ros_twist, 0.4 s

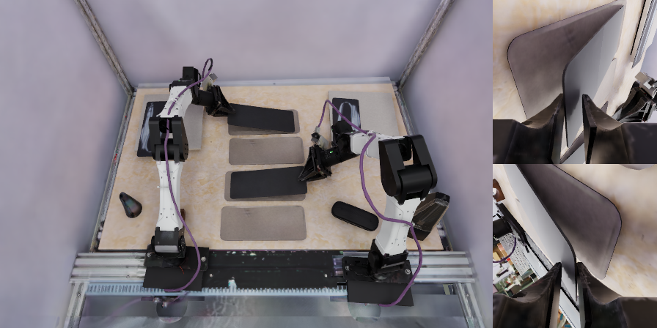R 289 -89 47, -9 79 -61, 2 -61 -79, 16. L 552 184 64, 28 -77 -57, 5 -58 81, 17. Camera -190 39 984, 48 7 -87, 7 -100 -4

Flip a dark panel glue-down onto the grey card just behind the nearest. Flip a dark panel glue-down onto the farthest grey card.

right_twist: {linear: {x: -0.002, y: 0.000, z: -0.002}, angular: {x: 0.00, y: 0.00, z: 0.01}}
right_gripper: {position: 0.016}
left_twist: {linear: {x: 0.000, y: 0.000, z: 0.000}, angular: {x: -0.01, y: 0.01, z: 0.00}}
left_gripper: {position: 0.017}
